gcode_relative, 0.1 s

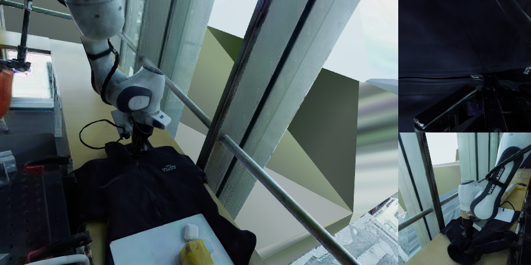R 586 220 55, 0 1 -100, 0 100 1, 5. Camera 305 -414 608, 56 67 -48, 82 -49 29

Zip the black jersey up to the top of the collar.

G91 G1 X0.1 Y9.8 Z0.0 A0.0 B0.0 C0.0 S0.1
